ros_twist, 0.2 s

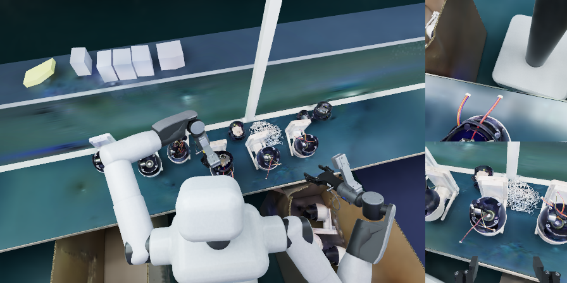R 259 -428 290, 76 32 -57, 37 -93 -2, 70. L 376 -22 187, -28 -27 -92, -36 92 -16, 21. Camera -131 18 1223, 53 -4 -85, -9 -100 -1

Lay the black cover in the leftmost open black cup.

right_twist: {linear: {x: 0.000, y: 0.000, z: 0.000}, angular: {x: 0.00, y: 0.00, z: 0.00}}
right_gripper: {position: 0.070}
left_twist: {linear: {x: 0.011, y: 0.015, z: 0.038}, angular: {x: 0.02, y: -0.01, z: -0.01}}
left_gripper: {position: 0.022}
